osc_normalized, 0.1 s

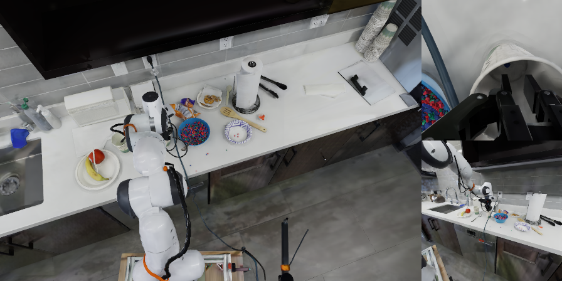R 651 99 89, 0 0 -100, 21 98 0, 21. Camera -52 -147 1360, 47 -1 -88, -1 -100 0

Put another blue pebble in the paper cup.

[-0.034, -0.004, 0.101, -0.001, 0.003, 0.020, 0.53]
